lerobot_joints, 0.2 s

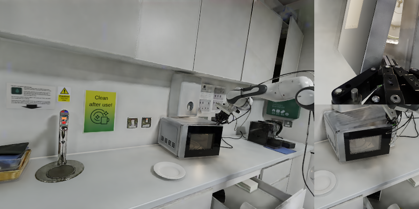R joints -17 6 6 -105 18 129 65, 669 -74 242, 36 17 -92, 92 6 38, 0. Camera -116 964 474, 86 -51 -9, -50 -86 11
{"j1.pos": -16.6, "j2.pos": 5.7, "j3.pos": 6.4, "j4.pos": -104.7, "j5.pos": 17.7, "j6.pos": 128.8, "j7.pos": 65.3, "grip.pos": 0}

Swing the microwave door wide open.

{"j1.pos": -16.5, "j2.pos": -1.1, "j3.pos": 6.6, "j4.pos": -113.3, "j5.pos": 20.1, "j6.pos": 131.9, "j7.pos": 59.5, "grip.pos": 0}
